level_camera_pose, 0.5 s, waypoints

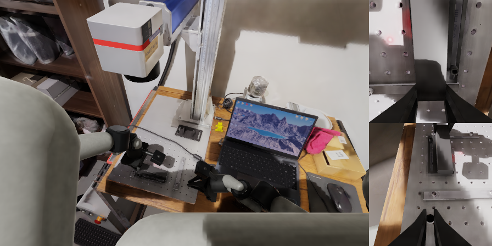R 35 623 290, -83 52 22, 24 -2 97, 8. L -169 640 372, -3 100 -2, -25 -3 -97, 29. Base. Camera 692, 1 73 69, 100 -2 0
R509656323417552522524498597008 L458660343497600498475497403029 B500500500

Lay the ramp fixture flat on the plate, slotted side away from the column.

R497657324415547523524497597000 L458661343497600498476497403018
